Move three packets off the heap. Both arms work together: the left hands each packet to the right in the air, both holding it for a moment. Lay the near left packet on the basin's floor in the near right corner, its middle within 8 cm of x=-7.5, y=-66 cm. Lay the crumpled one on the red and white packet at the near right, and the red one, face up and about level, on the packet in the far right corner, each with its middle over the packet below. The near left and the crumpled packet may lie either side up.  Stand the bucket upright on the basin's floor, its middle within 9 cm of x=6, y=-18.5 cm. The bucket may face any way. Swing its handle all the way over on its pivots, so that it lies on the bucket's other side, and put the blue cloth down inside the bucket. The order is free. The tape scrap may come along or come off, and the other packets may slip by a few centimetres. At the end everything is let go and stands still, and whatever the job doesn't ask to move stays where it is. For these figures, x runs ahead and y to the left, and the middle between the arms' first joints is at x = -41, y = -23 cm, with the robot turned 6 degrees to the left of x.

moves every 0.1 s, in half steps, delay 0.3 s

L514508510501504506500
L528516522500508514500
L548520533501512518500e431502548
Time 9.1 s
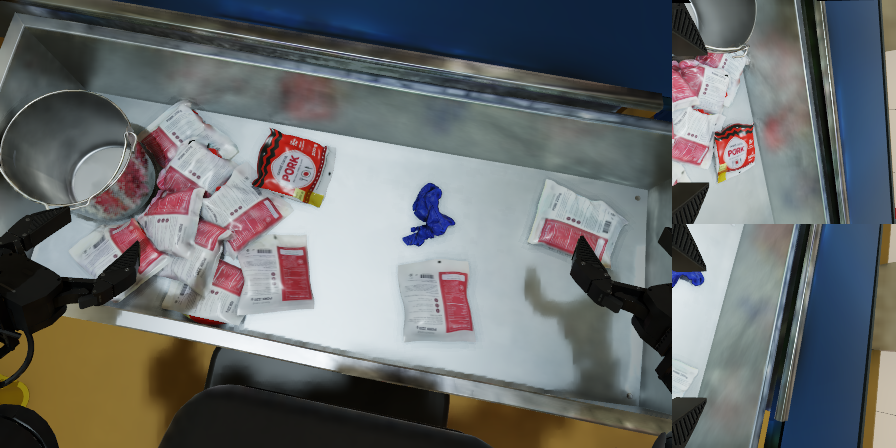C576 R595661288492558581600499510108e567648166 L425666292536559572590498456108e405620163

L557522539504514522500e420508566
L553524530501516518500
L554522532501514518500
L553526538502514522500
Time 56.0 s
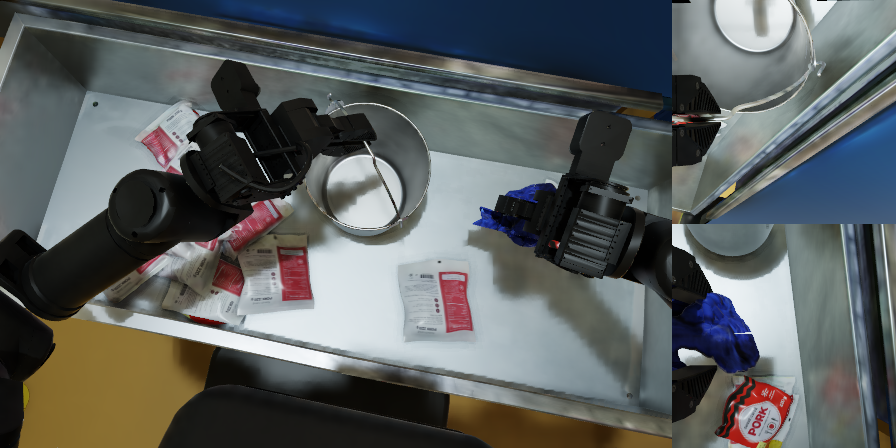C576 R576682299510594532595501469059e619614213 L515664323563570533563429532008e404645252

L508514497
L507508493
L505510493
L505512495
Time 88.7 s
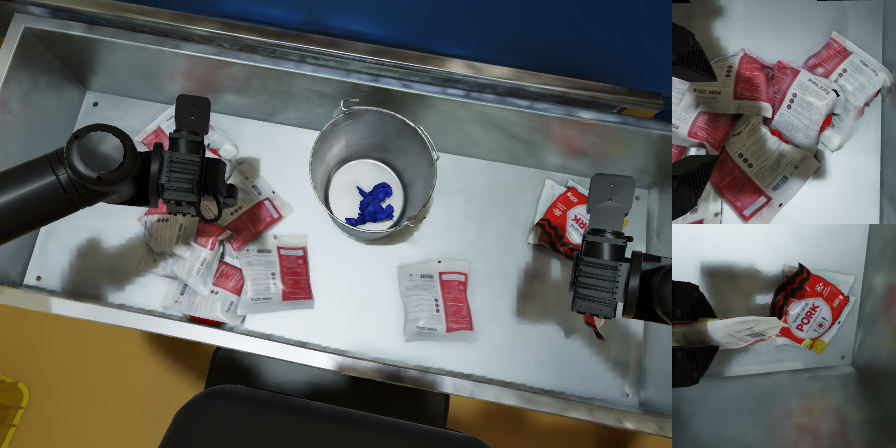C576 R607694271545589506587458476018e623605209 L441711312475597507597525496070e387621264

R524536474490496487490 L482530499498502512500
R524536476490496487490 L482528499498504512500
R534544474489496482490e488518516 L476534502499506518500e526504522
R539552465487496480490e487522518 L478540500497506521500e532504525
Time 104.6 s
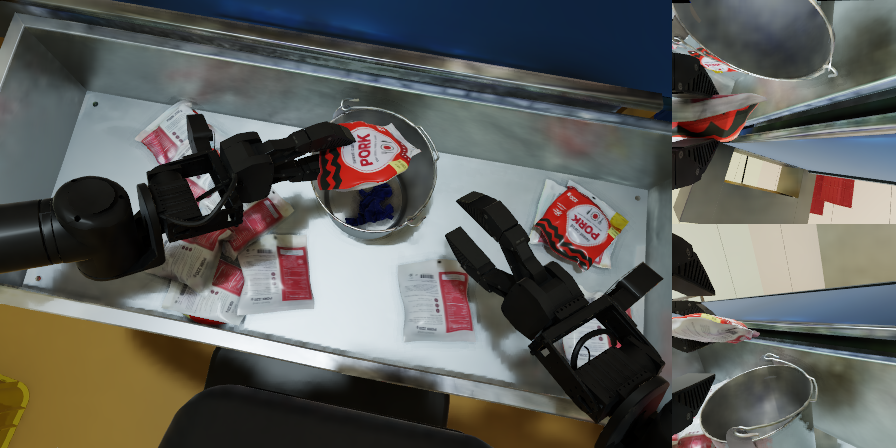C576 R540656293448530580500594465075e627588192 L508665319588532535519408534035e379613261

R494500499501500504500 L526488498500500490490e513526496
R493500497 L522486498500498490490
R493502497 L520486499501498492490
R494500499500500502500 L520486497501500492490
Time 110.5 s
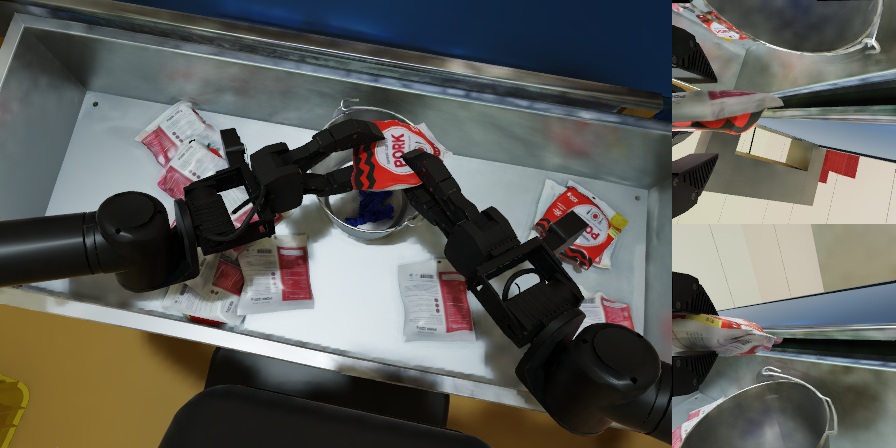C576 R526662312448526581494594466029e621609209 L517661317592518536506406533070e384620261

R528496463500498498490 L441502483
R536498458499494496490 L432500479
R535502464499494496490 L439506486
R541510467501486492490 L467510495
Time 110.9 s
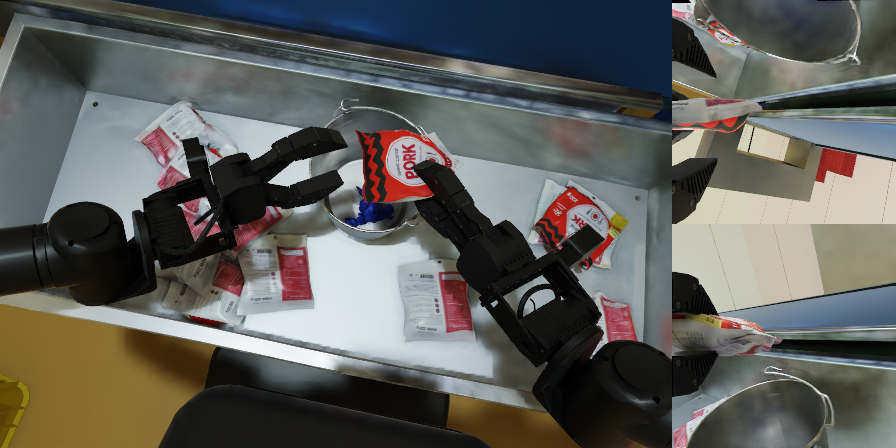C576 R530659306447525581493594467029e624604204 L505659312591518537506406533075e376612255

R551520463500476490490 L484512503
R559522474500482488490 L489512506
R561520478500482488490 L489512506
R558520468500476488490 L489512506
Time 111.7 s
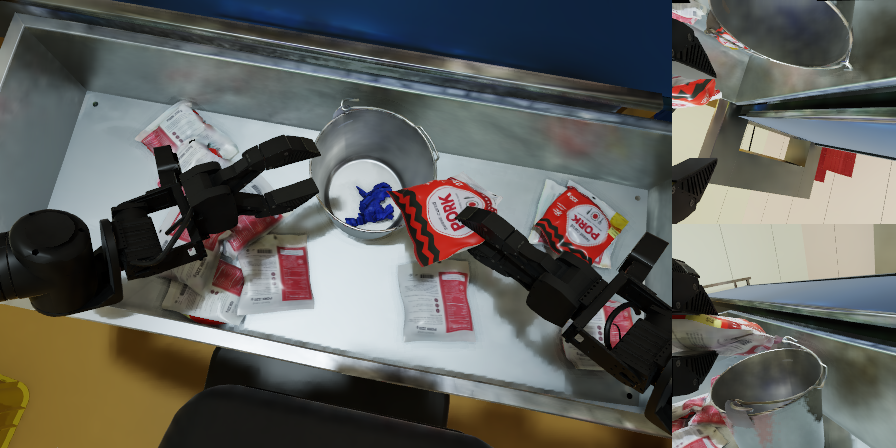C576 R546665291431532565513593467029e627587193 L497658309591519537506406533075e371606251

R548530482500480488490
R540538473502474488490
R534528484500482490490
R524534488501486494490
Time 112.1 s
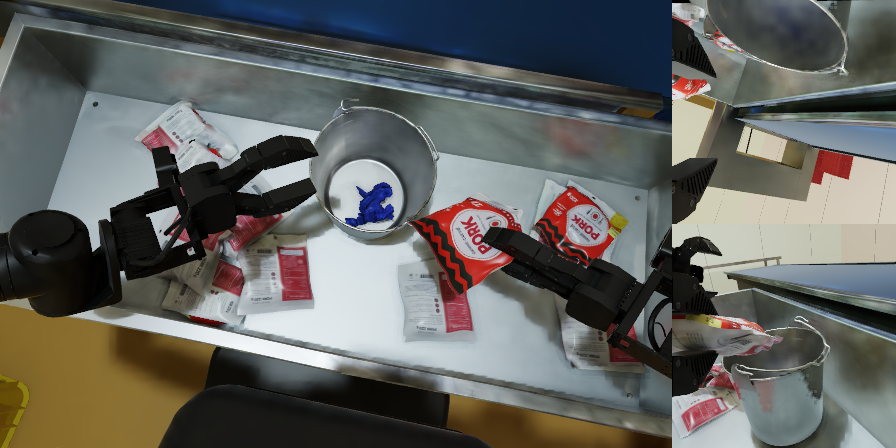C576 R555671284424538552526592470029e627586193 L496659310591520537507406534075e371606251

R521548480503482493490
R520552476499486492490
R511556478499486494490
R503564479499484494490
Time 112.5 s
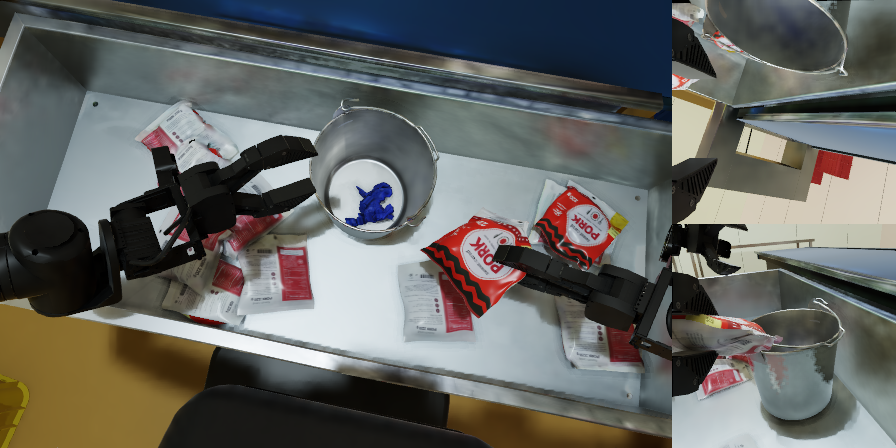C576 R562680279419544539537590477029e627590196 L496659310591520537507406534075e371606251

R498572478499484494490
R497568480499486494490
R494570479499486494490e486550516
R493570479499486494490e484554515
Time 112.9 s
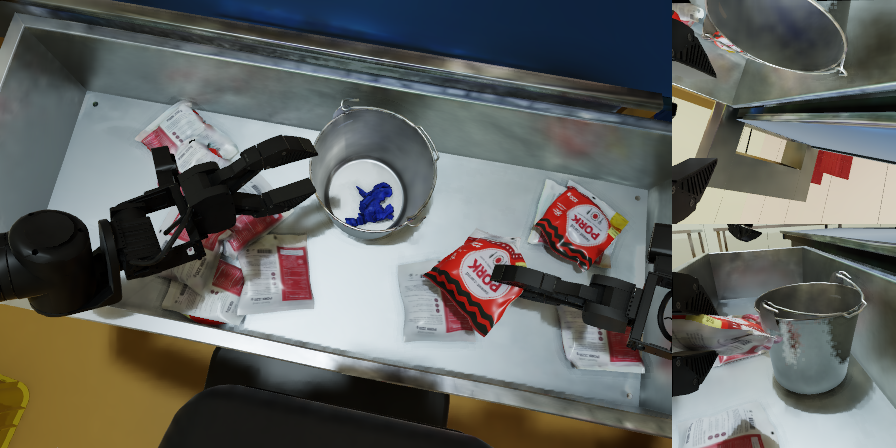C576 R563691274418548531544588481029e626596200 L496659310591520537507406534075e371606251

R494546487498492498490
R494544489499492496490
R496556488501488494490
R491568483499484494490
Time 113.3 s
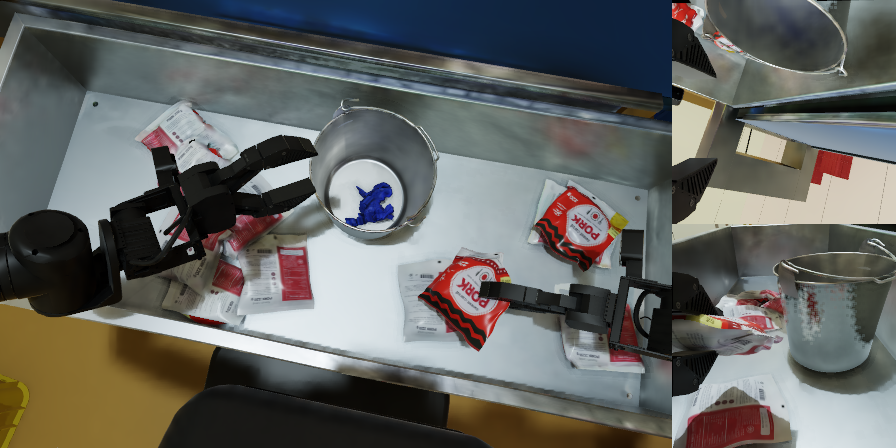C576 R562705270417552521550585486029e624605204 L496659310591520537507406534075e371606251

R492546489500490498490
R496534499501496504490
R500540498501498508490
R497546496500500510490
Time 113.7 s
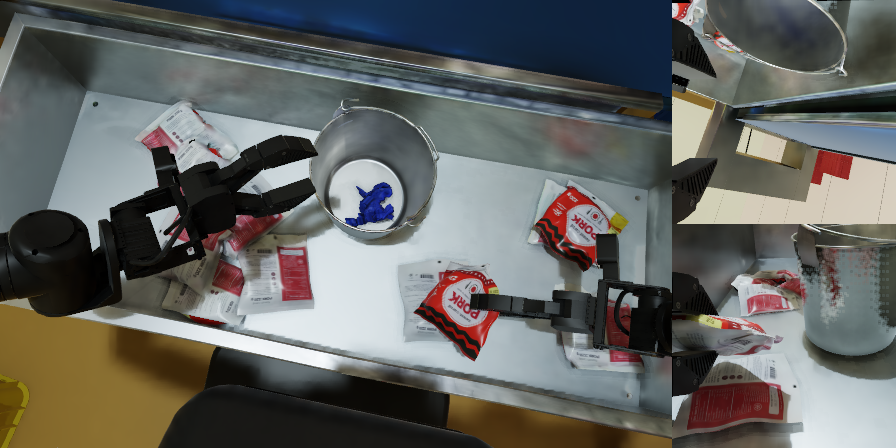C576 R561716267418555514555583491029e620612208 L496659310591520537507406534075e371606251

R498542498500502512490
R498538500501502508490
R496536501501500506490
R490532502501500504514
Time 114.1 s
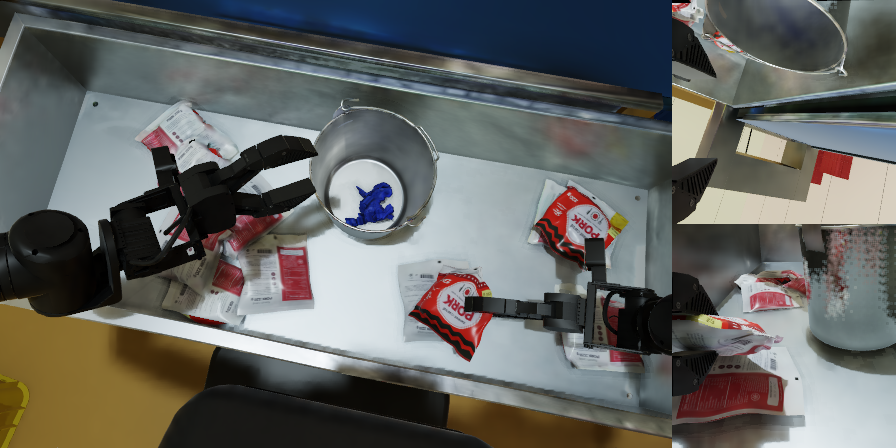C576 R561723266414550513549587493029e616619212 L496659310591520537507406534075e371606251

R490532502500502500512
R502524498499500496522
R511518494497500494515
R528508497497500492512
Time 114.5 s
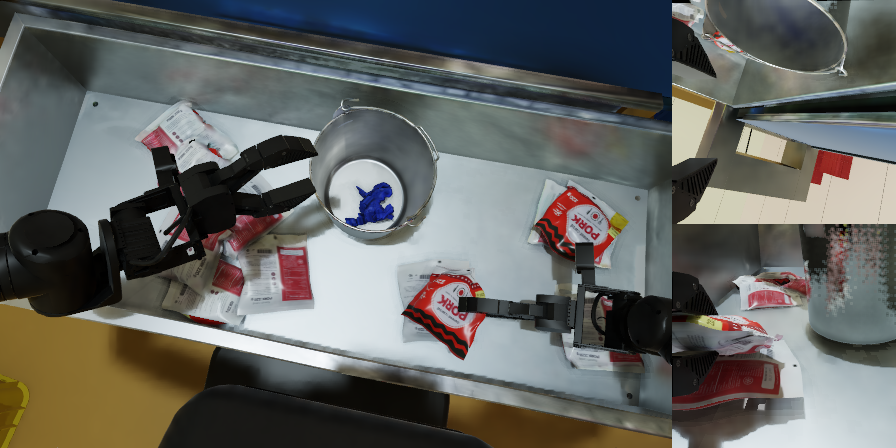C576 R559730267412546514546589494036e611625215 L496659310591520537507406534075e371606251

R538504496499500492505
R542498495498502490505e514488484
R541496493498502488500
R528466497497502482505
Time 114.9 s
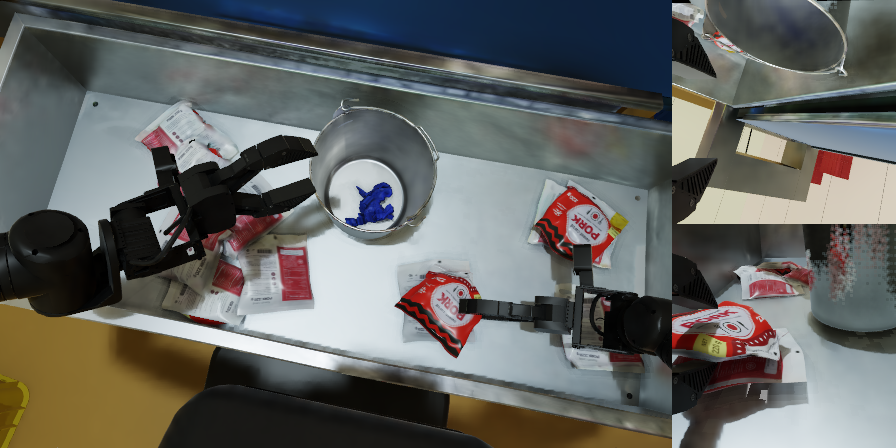C576 R562732266414549512549587493051e611625216 L496659310591520537507406534075e371606251

R518448497496500476500
R510438498499500480500
R506450499499500484500
R506460497498500488500
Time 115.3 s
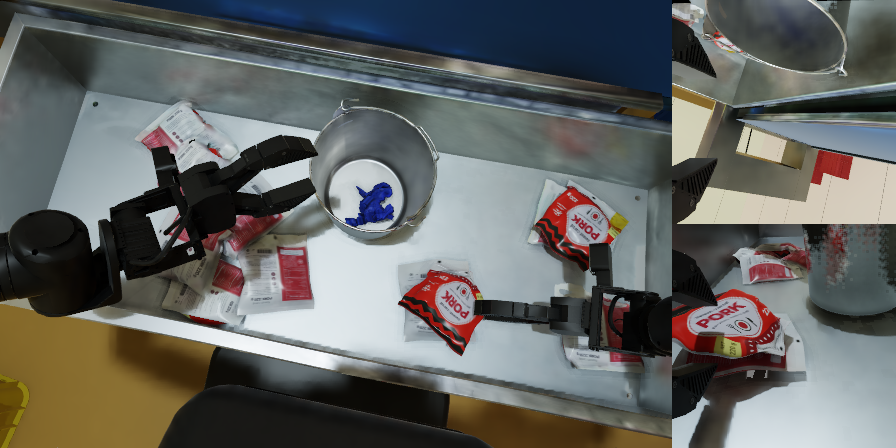C576 R569727265422561512561579490056e616618211 L496659310591520537507406534075e371606251

R504468497498500490500
R504474501498500490500
R502480500499500492500
R502482502
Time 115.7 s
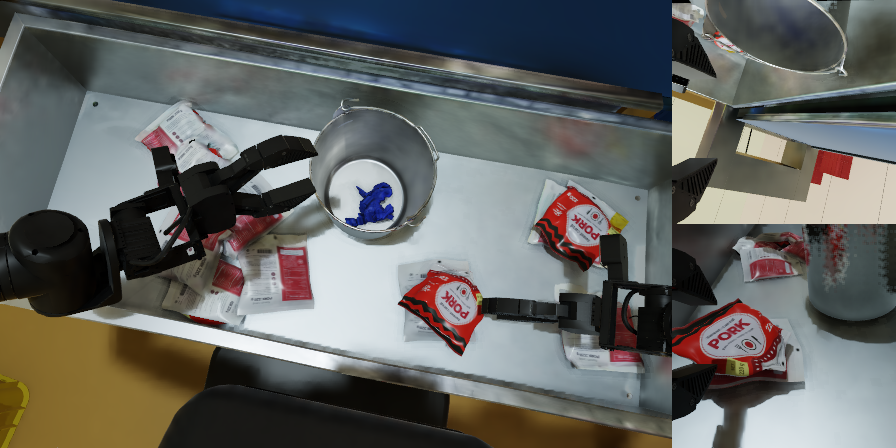C576 R570719265428569511568572489057e622609206 L496659310591520537507406534075e371606251

R504486501499500496500
R504488501
R502488502499500496500
R504488499499500494500
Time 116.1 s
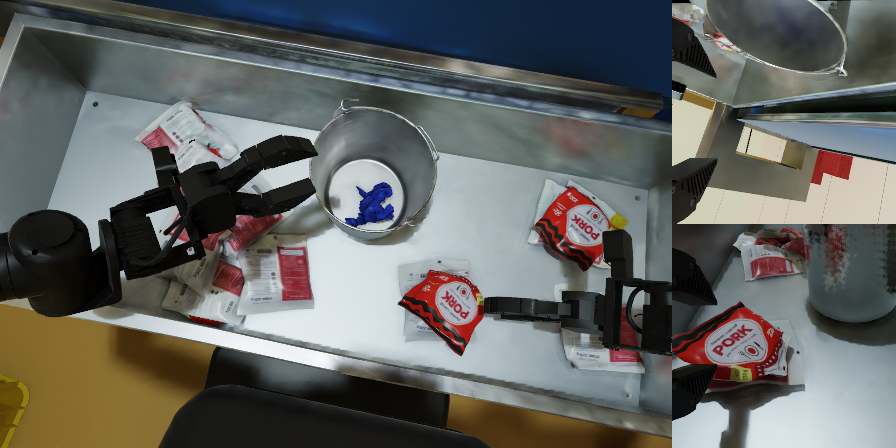C576 R570716265431572510571570489057e623606205 L496659310591520537507406534075e371606251

R502488502
R502494502
hold
hold
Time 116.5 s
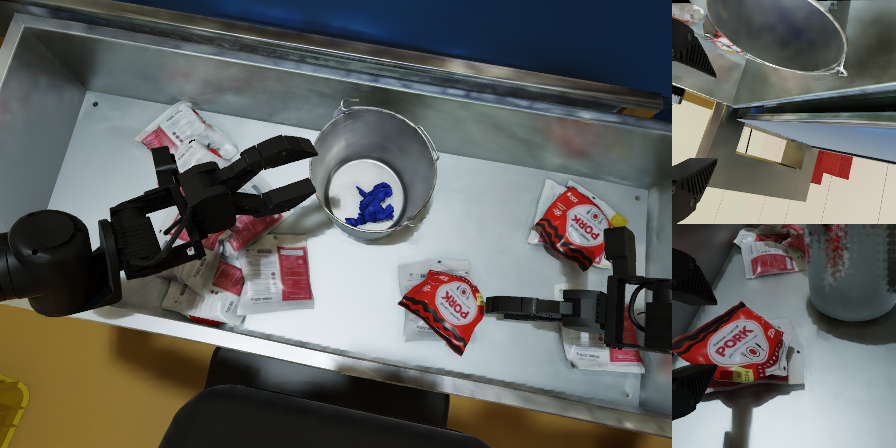C576 R570714265433574510573568489057e624604204 L496659310591520537507406534075e371606251

hold
hold
hold
hold
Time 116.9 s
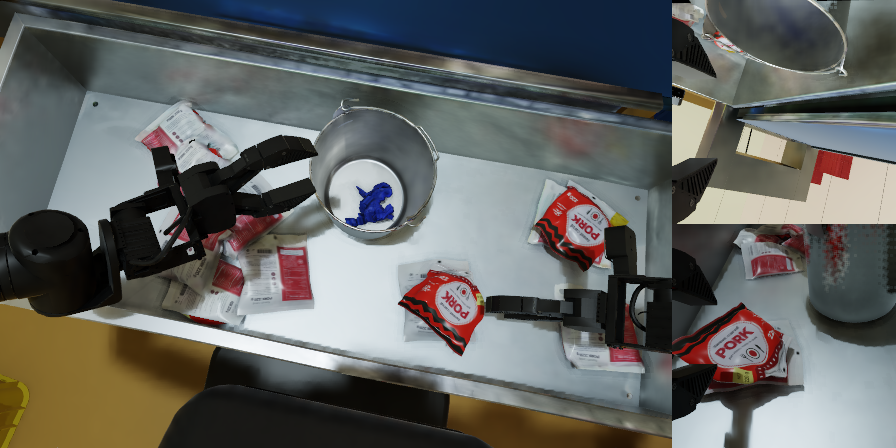C576 R570714265433574510573567489057e624604204 L496659310591520537507406534075e371606251

hold
hold
hold
hold
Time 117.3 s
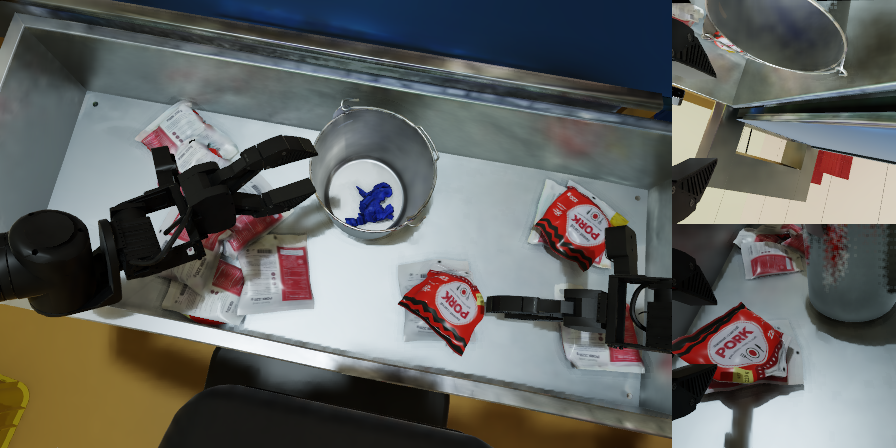C576 R570714265433574510573567489057e624604204 L496659310591520537507406534075e371606251

hold
hold
hold
hold
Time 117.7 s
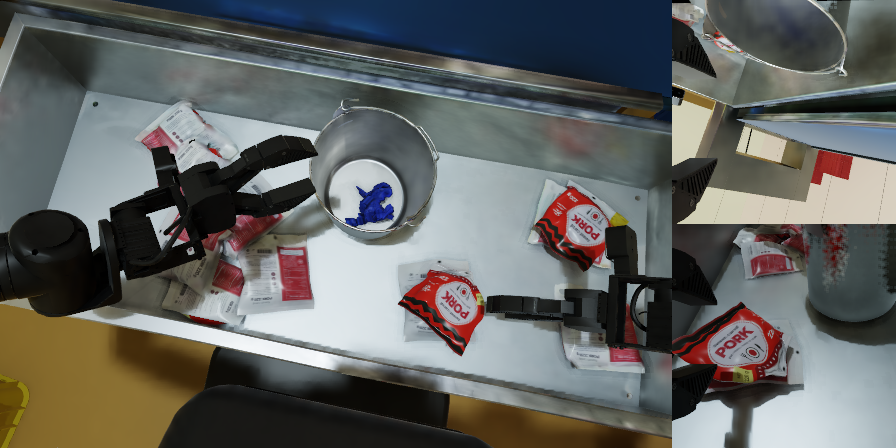C576 R570714265433574510573567489057e624604204 L496659310591520537507406534075e371606251

done
